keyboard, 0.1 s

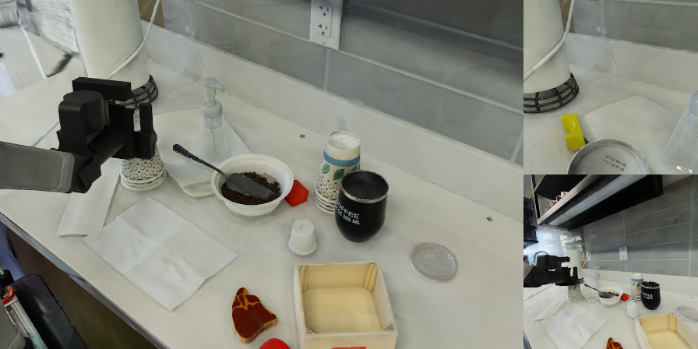R -242 588 821, 20 22 95, 98 0 -21, 74. Camera 696, 0 64 77, 100 0 0

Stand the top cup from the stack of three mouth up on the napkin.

> d1
